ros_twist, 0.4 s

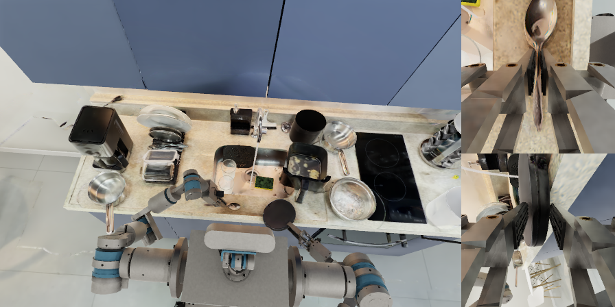R 259 -248 193, 69 64 -33, -30 -17 -94, 27. L 348 76 184, 1 -35 -94, -100 -4 0, 6. Camera -93 15 1504, 48 3 -88, 8 -100 1

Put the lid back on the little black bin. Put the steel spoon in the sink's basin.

right_twist: {linear: {x: 0.001, y: 0.003, z: 0.020}, angular: {x: 0.00, y: 0.00, z: 0.04}}
right_gripper: {position: 0.016}
left_twist: {linear: {x: 0.000, y: -0.001, z: 0.026}, angular: {x: 0.00, y: 0.00, z: 0.00}}
left_gripper: {position: 0.000}
